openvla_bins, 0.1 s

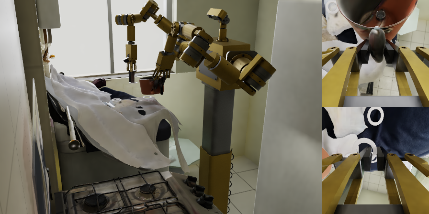R -185 -168 2078, -1 98 21, -50 -19 85, 10. L -13 -121 1850, -22 71 67, 87 -17 47, 25. Camera 854, 0 -94 -34

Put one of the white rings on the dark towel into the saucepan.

136 119 116 124 128 124 0 128 128 128 128 128 128 0
